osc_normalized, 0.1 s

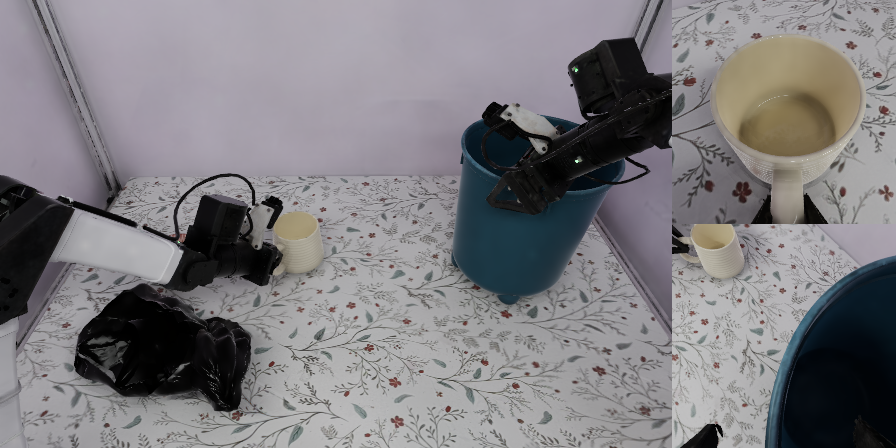R 379 -237 264, 48 45 -75, 77 -63 11, 81. L 437 137 62, 68 -41 -60, -52 -85 0, 16. Camera -172 4 651, 77 2 -64, 1 -100 -1

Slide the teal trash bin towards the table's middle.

[0.000, 0.000, 0.000, 0.000, 0.000, 0.000, -0.62, 0.000, 0.000, 0.000, 0.000, 0.000, 0.000, 1.00]
